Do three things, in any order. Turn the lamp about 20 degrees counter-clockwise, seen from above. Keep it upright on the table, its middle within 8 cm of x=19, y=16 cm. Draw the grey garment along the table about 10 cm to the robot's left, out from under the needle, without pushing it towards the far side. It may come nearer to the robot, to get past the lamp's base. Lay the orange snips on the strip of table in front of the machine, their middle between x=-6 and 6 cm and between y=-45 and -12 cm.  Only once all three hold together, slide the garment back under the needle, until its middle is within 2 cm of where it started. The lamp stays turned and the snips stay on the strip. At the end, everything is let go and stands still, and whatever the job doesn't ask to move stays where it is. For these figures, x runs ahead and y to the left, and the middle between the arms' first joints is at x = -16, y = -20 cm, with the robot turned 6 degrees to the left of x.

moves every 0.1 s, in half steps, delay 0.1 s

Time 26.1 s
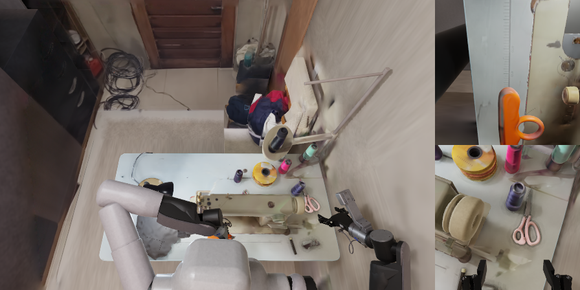C562 R609751306482583553593497536070e611723196 L509776285529595493498508600023e417691304

L489562498506512513490
L487574490505516515490
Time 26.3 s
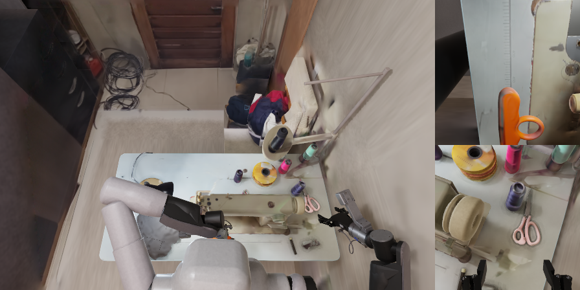C562 R609751306482583553593497536070e611723196 L508781285525597493501507600023e421689305

L492548490502510508490e541490509
L495544490502510508490e547482508
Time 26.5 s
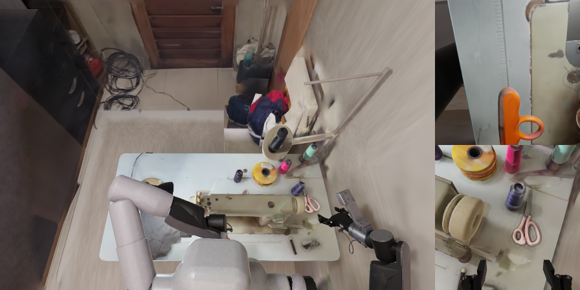C562 R609751306482583553593497536070e611723196 L508787284521598493506506600023e425690307

L492550497506512509490
L492552490504510509490
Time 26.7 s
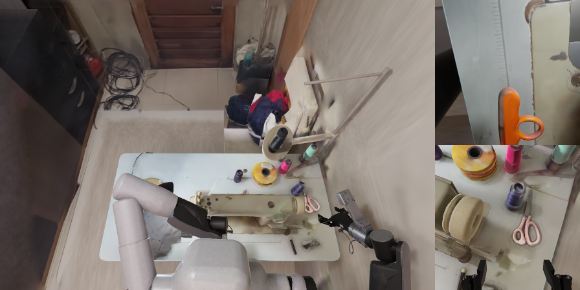C562 R609751306482583553593497536070e611723196 L507792283518598494509504599023e429689308

L494540491503508507490e540500508
L497532493504508505490e537496504
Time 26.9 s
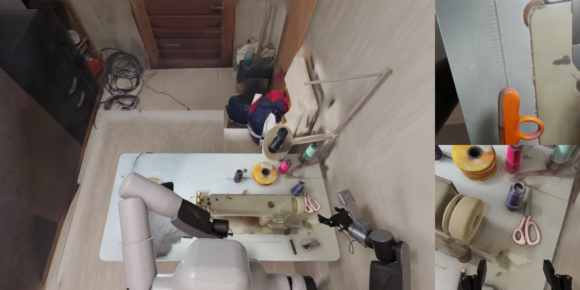C562 R609751306482583553593497536070e611723196 L506796282516599495512503599023e433690309

L495526497504506505490
L498522496502506504490
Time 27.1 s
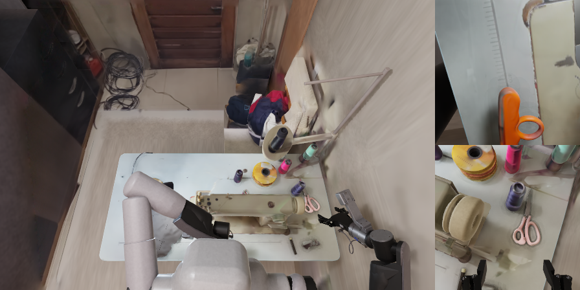C562 R609751306482583553593497536070e611723196 L506799282514599496515502599023e436690309

L499520497502506504490
L499516497
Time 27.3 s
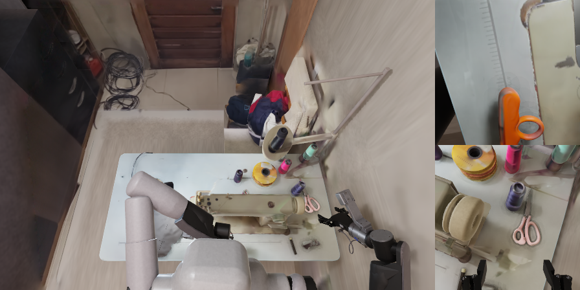C562 R609751306482583553593497536070e611723196 L506801282513599497517501599023e438691310

L499514497
L499512497501502503490
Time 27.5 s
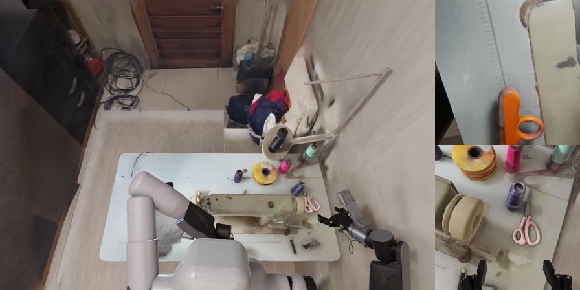C562 R609751306482583553593497536070e611723196 L506803282512599497518501598023e439692310

L499514497501504503490
L499514497
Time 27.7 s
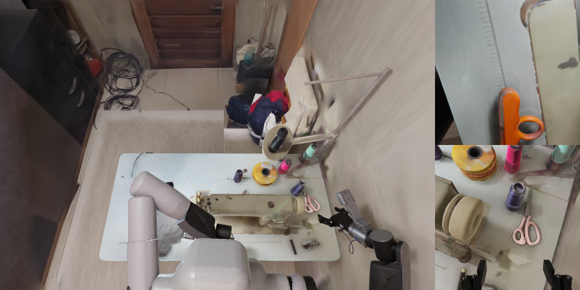C562 R609751306482583553593497536070e611723196 L506804281511599497519500598023e440693310

L498510496502502501490
L499506497
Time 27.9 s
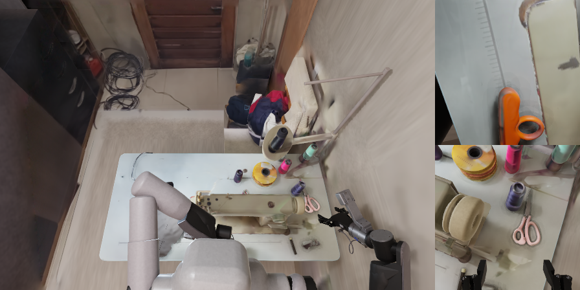C562 R609751306482583553593497536070e611723196 L506805281510599498519500598023e441693310

L500502496
hold
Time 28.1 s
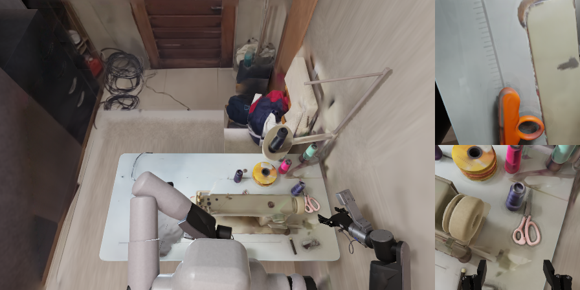C562 R609751306482583553593497536070e611723196 L506805281510599498520499598023e441693310

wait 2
L501500498500500500526
L501500498500500500526
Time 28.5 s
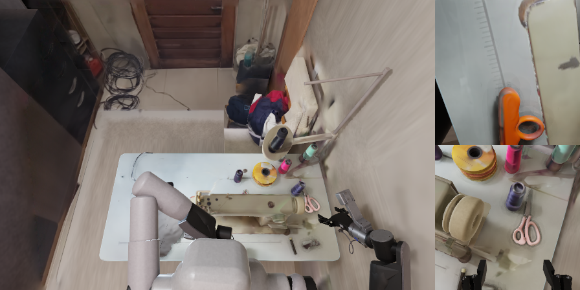C562 R609751306482583553593497536070e611723196 L506805281510599498520500598025e442693310

L500500500500500500522
L500500500500500500505
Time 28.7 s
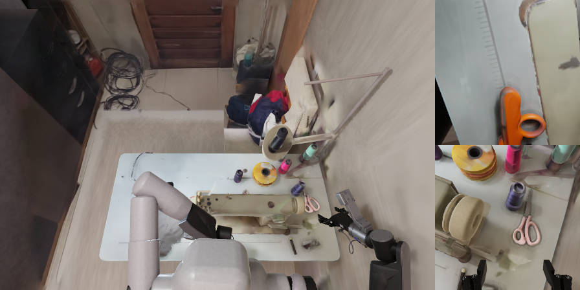C562 R609751306482583553593497536070e611723196 L506805281510599498520500598045e442693310

hold
hold
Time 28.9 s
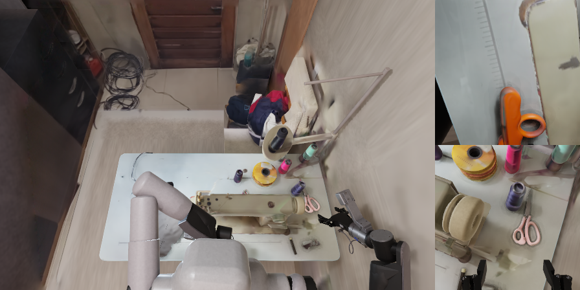C562 R609751306482583553593497536070e611723196 L506805281510599498520500598048e442693310

hold
L500480500
L500460500
L500444504
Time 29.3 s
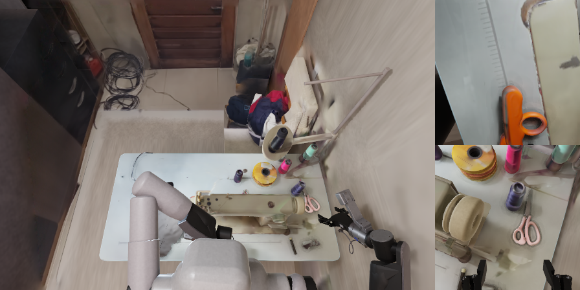C562 R609751306482583553593497536070e611723196 L505803280510599498520500598048e441692310

L497438505
L499462506
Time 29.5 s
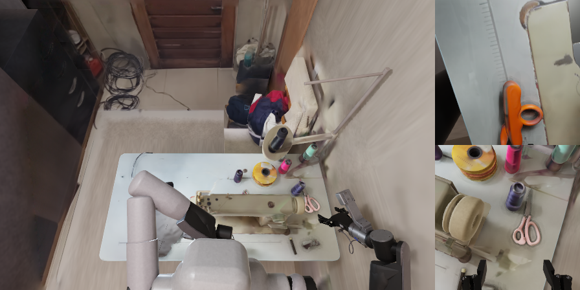C562 R609751306482583553593497536070e611723196 L505797280510599498520500598048e440688309

L500486507e499478494
L498498503e502488497
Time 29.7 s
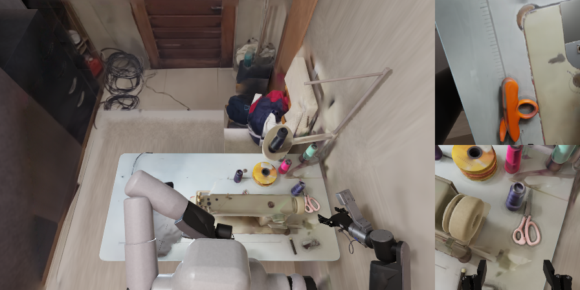C562 R609751306482583553593497536070e611723196 L505794281510599498520500598048e438686308

L498498503
hold
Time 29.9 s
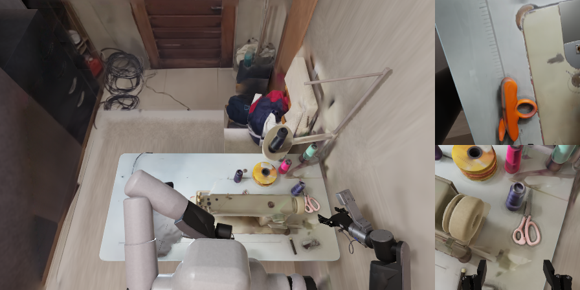C562 R609751306482583553593497536070e611723196 L505794281511599498520500598048e439685308

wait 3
L500498500498498499500e496502500
L499494497494492499500e481508500
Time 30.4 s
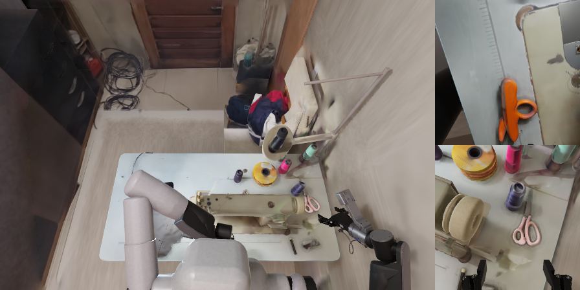C562 R609751306482583553593497536070e611723196 L505794281510599498520500598048e438684308

L499486497489482495500e462516500
L501478498486474492500e444522498
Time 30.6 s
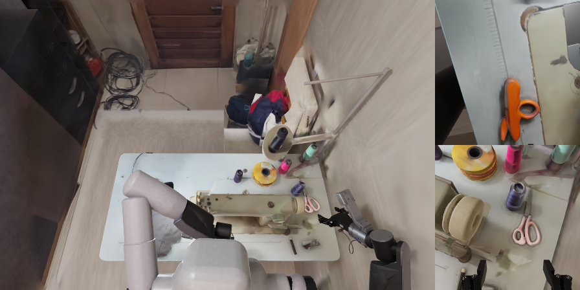C562 R609751306482583553593497536070e611723196 L505793280511599496516503599048e436685308

L499470497482466491500e429530493
L494464494478460491500e415536485
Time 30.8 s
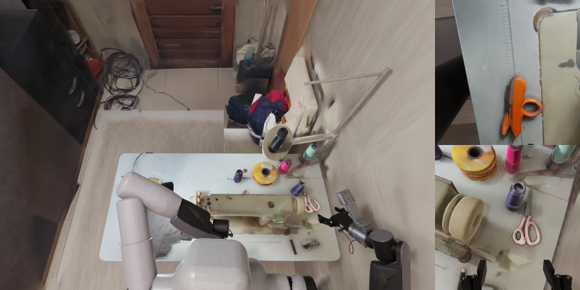C562 R609751306482583553593497536070e611723196 L505791280514599492506508600048e430688308

L489460498474456489500e404542476
L481456500471452489500e395546465
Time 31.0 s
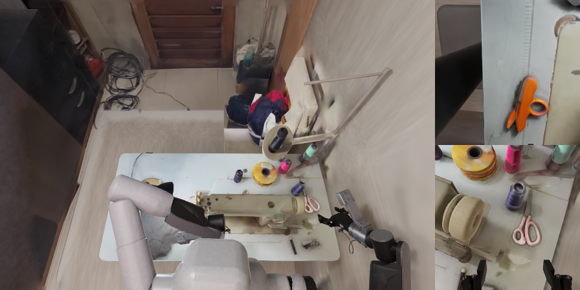C562 R609751306482583553593497536070e611723196 L504787279519597485491516598048e422691306

L476452501469450490500e391550451
L470452503467448489500e391550437
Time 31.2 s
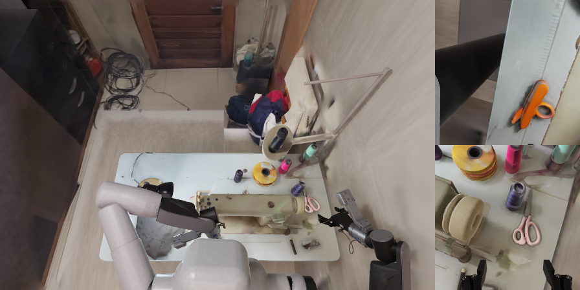C562 R609751306482583553593497536070e611723196 L502782279525594479475528593048e411696302

L462450504465446488500e391548422
L453450504464448489500e397544408
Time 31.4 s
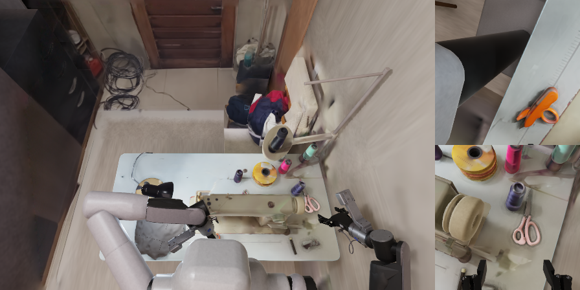C562 R609751306482583553593497536070e611723196 L499777279533590472460540583048e401700295

L448452503466450490500e408538398
L444454503468452492500e418532390
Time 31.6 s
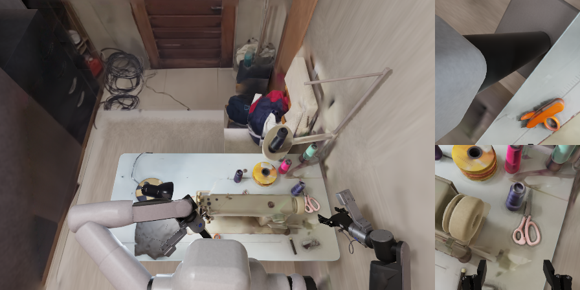C562 R609751306482583553593497536070e611723196 L494771278542585467448552568048e391704286

L441456501469454493500e429522383
L440460498471456494500e441512379
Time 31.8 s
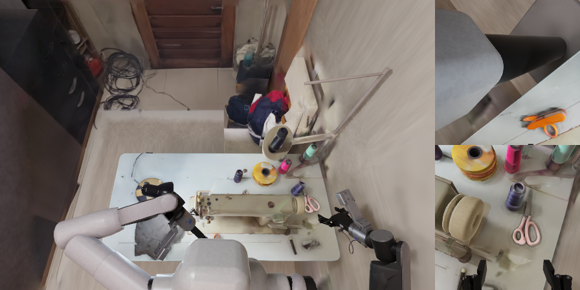C562 R609751306482583553593497536070e611723196 L488766278550579465440561552048e383707275

L441464496475458494500e455504380
L443466493477462495500e467496383
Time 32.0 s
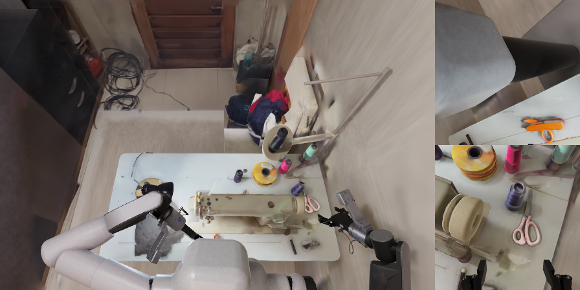C562 R609751306482583553593497536070e611723196 L483762278557574465435567536048e377708263

L447468491479468496500e478490392
L453472492483472497500e487486407
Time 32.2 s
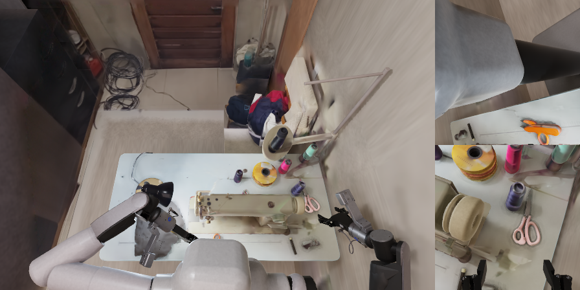C562 R609751306482583553593497536070e611723196 L477758277563570466433571522048e374708252

L459478493488476497500e494486416
L468482494491480499500e499486433
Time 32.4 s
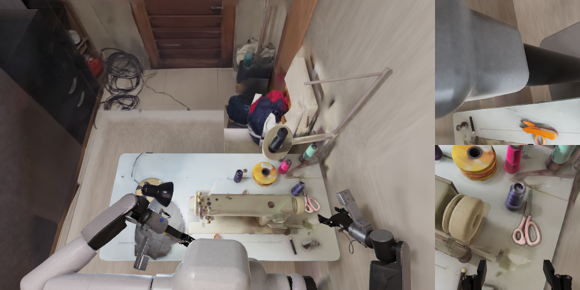C562 R609751306482583553593497536070e611723196 L473755276567567468432573511048e373706243

L477488495493486500500e502488452
L486494496494492501500e501490472
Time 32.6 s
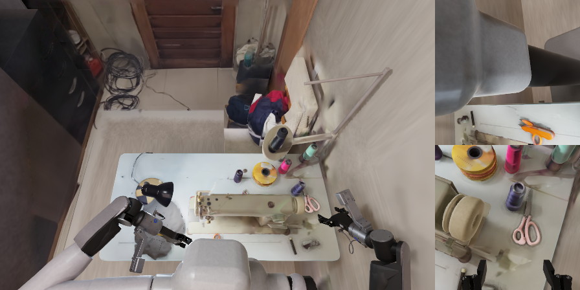C562 R609751306482583553593497536070e611723196 L471753275569566470432573505048e373705238

L493500496e501494487
L497502498
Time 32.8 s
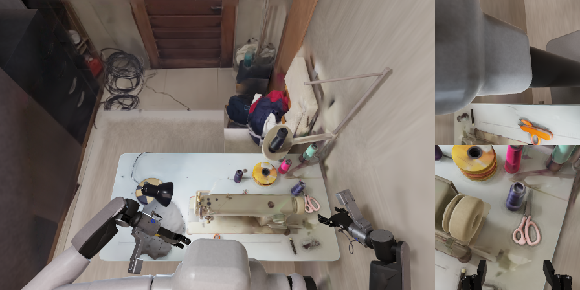C562 R609751306482583553593497536070e611723196 L470752275570566470432573503048e373705236

hold
hold
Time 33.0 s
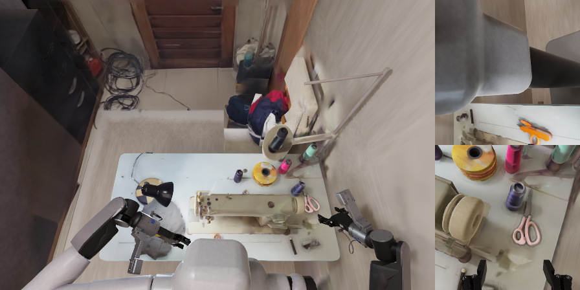C562 R609751306482583553593497536070e611723196 L469752275569566470432573502048e373704235

hold
L494506513493490500500e501498494
L478524543473464502500e501494491
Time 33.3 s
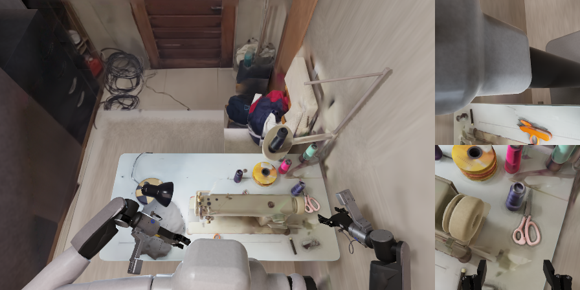C562 R609751306482583553593497536070e611723196 L469752275570565471432573501048e373704235

L449556579447432505500e500490488
L405602592426410513500e501486487
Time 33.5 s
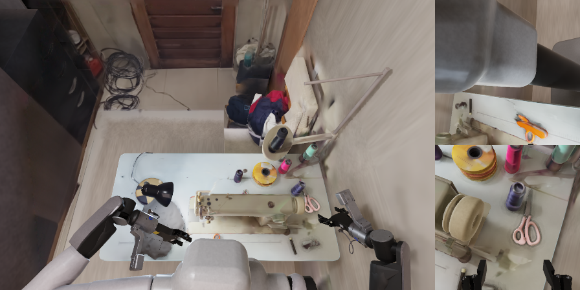C562 R609751306482583553593497536070e611723196 L467755281574562475433572480048e373704234

L361644576411398522500e502482489
L326670537408398530500e503478492
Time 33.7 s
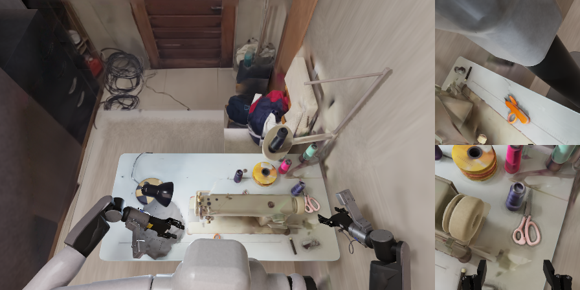C562 R609751306482583553593497536070e611723196 L457766291578560484444558441048e373702233

L315668491414410531500e501478494
L334638460428428528500e501482498
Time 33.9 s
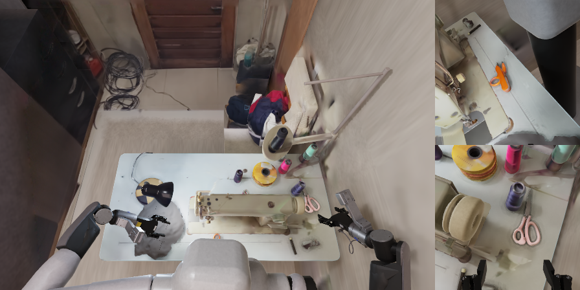C562 R609751306482583553593497536070e611723196 L439782294576564492466529410048e373700233

L389586459454456521500e501488498
L454536476482484510500e500494500
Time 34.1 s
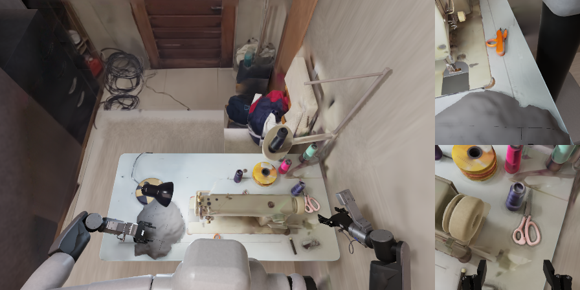C562 R609751306482583553593497536070e611723196 L424794291572569494486505401048e374699232

L491508492
hold
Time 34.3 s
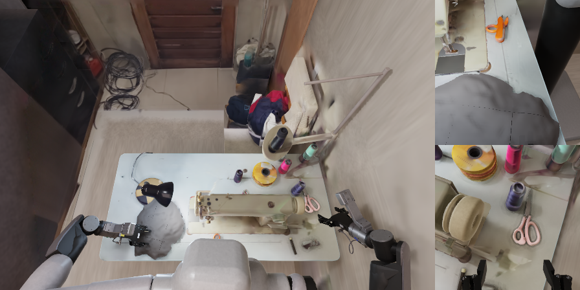C562 R609751306482583553593497536070e611723196 L421797289570571493490500400048e374698232

hold
hold
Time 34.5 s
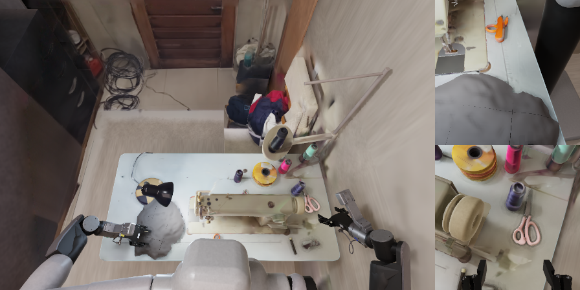C562 R609751306482583553593497536070e611723196 L421797289570571493490500400048e374698232

L498514499500500500489
L498528499500500500489
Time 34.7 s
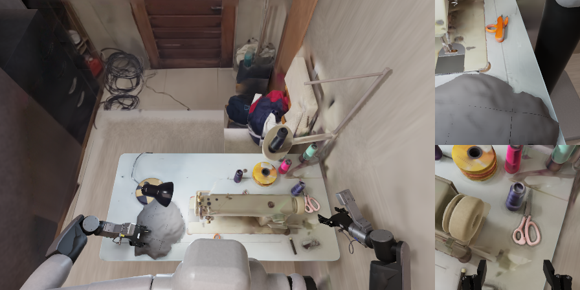C562 R609751306482583553593497536070e611723196 L421797289570571493490501400046e374698233

L501534498498500499492
L501532498
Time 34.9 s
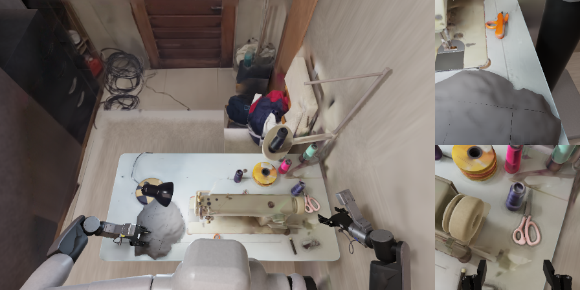C562 R609751306482583553593497536070e611723196 L421800289570571494490501400038e373700234

L513520501498494499500
L525510501497486501500
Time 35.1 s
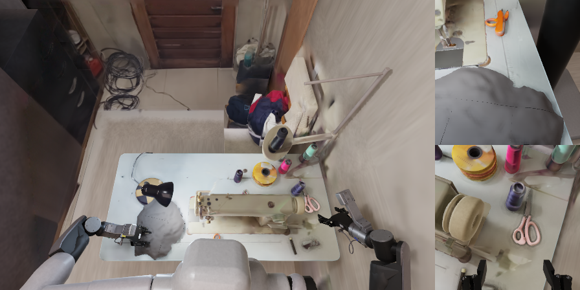C562 R609751306482583553593497536070e611723196 L421802290571570494491501400037e373701235

L541504502497480501500
L548504502497476501500
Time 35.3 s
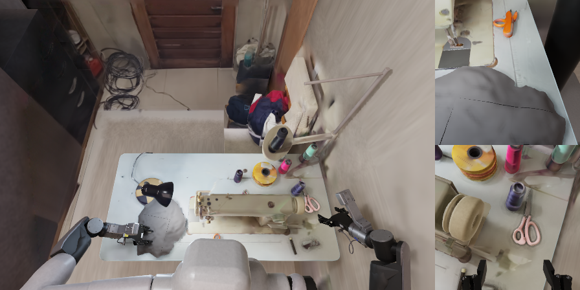C562 R609751306482583553593497536070e611723196 L424803291571571499497501400036e373700234

L556504504497472501500
L561504508497470501500
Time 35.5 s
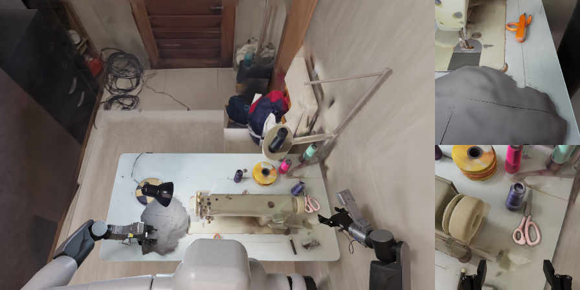C562 R609751306482583553593497536070e611723196 L429803293570571506507502400036e374698233

L564504511497470498500
L565504517497468498500
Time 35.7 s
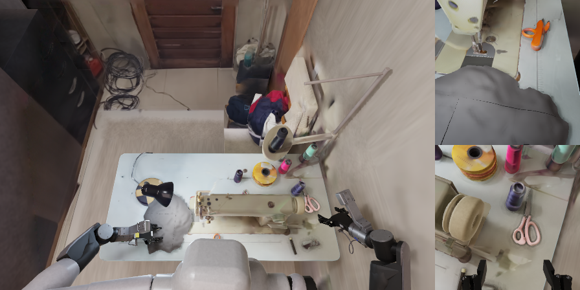C562 R609751306482583553593497536070e611723196 L435803295569571514519502402036e374697232

L562504522497468501500
L562504522496470500500
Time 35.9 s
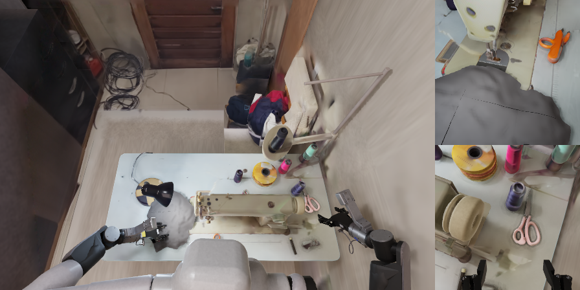C562 R609751306482583553593497536070e611723196 L441803298567571523531502405036e374697232

L555504522497474498500
L550504522498476499500
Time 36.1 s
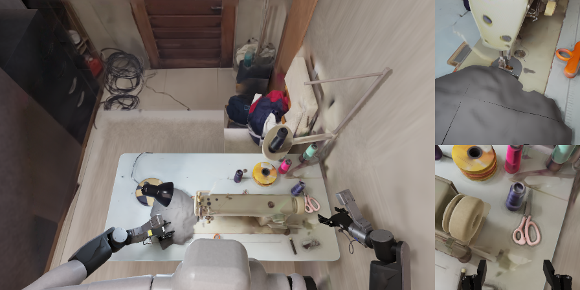C562 R609751306482583553593497536070e611723196 L446803302564571530542501409036e374699233

L539506520498480499500
L534504514497486498500
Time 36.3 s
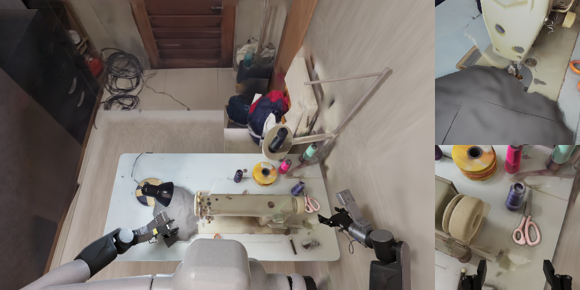C562 R609751306482583553593497536070e611723196 L450803305561570536550501413036e373700234

L518480504497492501500
L507454497
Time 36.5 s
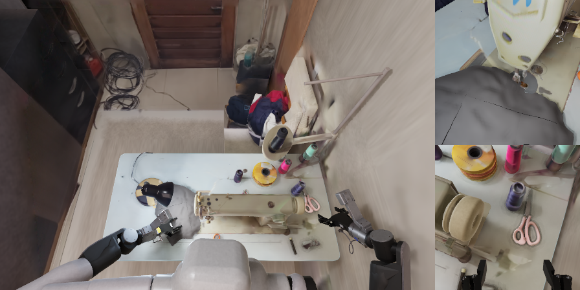C562 R609751306482583553593497536070e611723196 L453802306560571538554500416036e373701235

L500438500500500500524
L498436503503500499524
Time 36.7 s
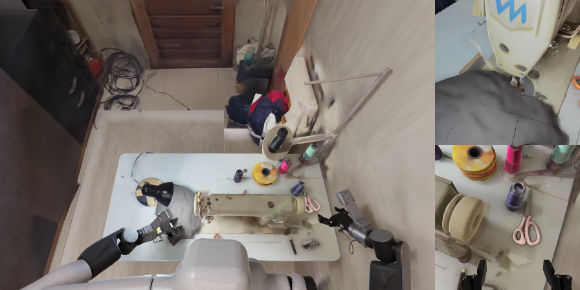C562 R609751306482583553593497536070e611723196 L454797305559571538554499416041e374699233

L500462504503500499515
L499488502
